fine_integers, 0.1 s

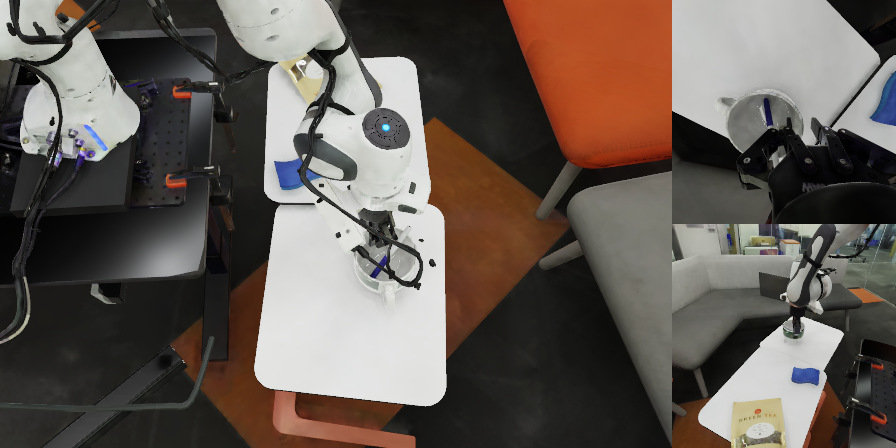R 500 -222 77, -3 1 -100, -43 90 2, 39. Camera 400 -722 1098, 3 45 -89, 100 -7 0
49953,-22246,7707,6803,-30413,-253,3922

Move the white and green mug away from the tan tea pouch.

50368,-22507,7398,6859,-30611,-34,3916
